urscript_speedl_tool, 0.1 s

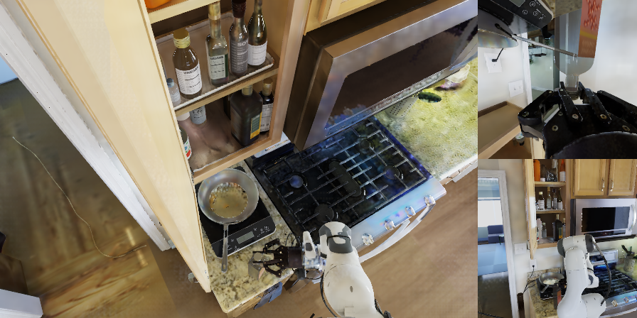R 70 1177 264, -99 15 2, -2 -2 -100, 31. Camera 1419, 1 87 50, 100 -1 0

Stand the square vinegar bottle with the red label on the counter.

speedl(in_tool([0.000, 0.000, 0.000, 0.00, 0.00, 0.00]), a=5)
rq_move(255)
